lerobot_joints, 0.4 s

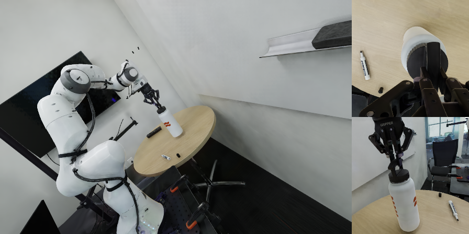R joints 77 26 -25 -92 12 115 130, 370 560 294, 0 0 -100, 99 17 0, 17. Camera 261 -606 593, 13 92 -36, 77 -32 -55
{"j1.pos": 77.1, "j2.pos": 25.5, "j3.pos": -24.8, "j4.pos": -92.1, "j5.pos": 11.9, "j6.pos": 114.8, "j7.pos": 129.9, "grip.pos": 20}

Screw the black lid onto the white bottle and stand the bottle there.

{"j1.pos": 75.4, "j2.pos": 23.1, "j3.pos": -25.1, "j4.pos": -94.8, "j5.pos": 11.2, "j6.pos": 115.4, "j7.pos": 127.8, "grip.pos": 0}
